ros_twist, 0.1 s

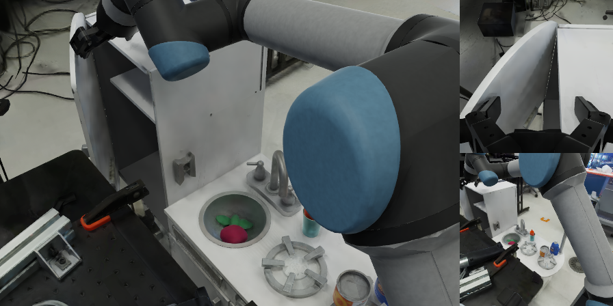R 908 123 407, 64 6 -77, 10 -100 0, 85. Camera 118 403 914, 58 -41 -70, -58 -81 0

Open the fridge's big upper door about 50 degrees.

twist: {linear: {x: 0.019, y: 0.044, z: -0.001}, angular: {x: 0.00, y: 0.00, z: 0.00}}
gripper: {position: 0.085}
